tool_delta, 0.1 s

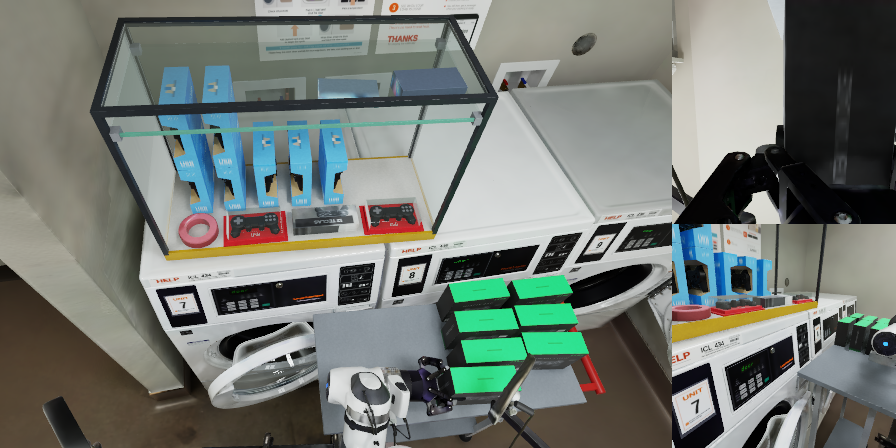R 388 1093 288, 98 18 7, -6 -1 100, 60. Camera 1028, 5 81 58, 100 -7 0

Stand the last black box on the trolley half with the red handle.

R502492536502497499460
